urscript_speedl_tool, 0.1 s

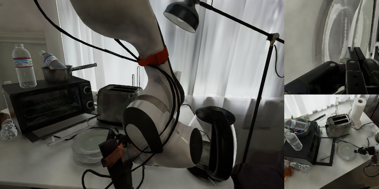R -118 350 426, -67 48 57, -36 -88 31, 4. Camera 403, 1 33 95, 100 -2 0

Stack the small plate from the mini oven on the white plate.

speedl(in_tool([-0.001, -0.025, 0.016, 0.00, 0.00, 0.00]), a=5)
rq_move(254)
